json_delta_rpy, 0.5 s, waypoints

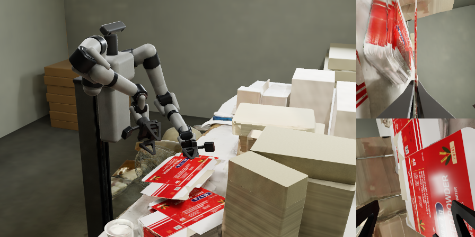R 324 -284 184, 67 -56 -48, -39 28 -88, 84. L 445 -185 102, 42 -91 5, -18 -3 98, 3. Camera 926 -1647 841, -33 88 -34, 94 35 0

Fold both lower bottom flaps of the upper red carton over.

{"right": {"position": {"x": 2.3, "y": 15.8, "z": 23.0}, "rotation": {"roll": 3.9, "pitch": 2.8, "yaw": -4.1}, "grip": 0.96}, "left": {"position": {"x": -10.9, "y": 15.4, "z": 11.6}, "rotation": {"roll": -2.1, "pitch": -6.0, "yaw": 0.7}, "grip": 0.00}}
